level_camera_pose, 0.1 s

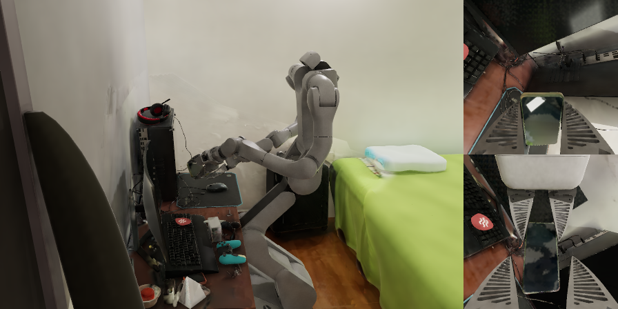R -137 776 1934, -94 28 -20, -35 -81 48, 106. L -192 770 1882, -63 58 52, -35 -81 48, 77. Camera 1007, 0 34 94, 100 0 0
R466694734406528480465419548106 L452692721437558552465419548077

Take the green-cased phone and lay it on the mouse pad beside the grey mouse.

R463695733406528480465420548102 L452692721437558552465419548070
